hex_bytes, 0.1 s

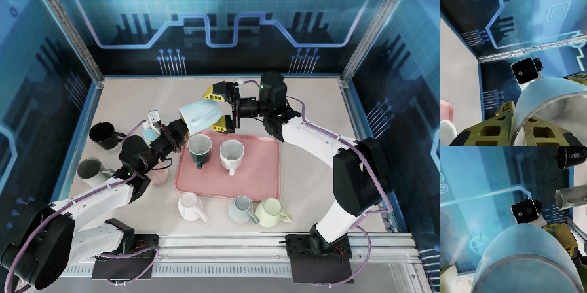R -36 554 438, -100 4 -3, 5 98 -20, 92. L -92 597 423, 69 -6 72, 10 -98 -17, 8. Camera 850, -1 87 50, 100 1 0

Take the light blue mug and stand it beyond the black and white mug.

8008008008068057ED00C800800800800800800FFF
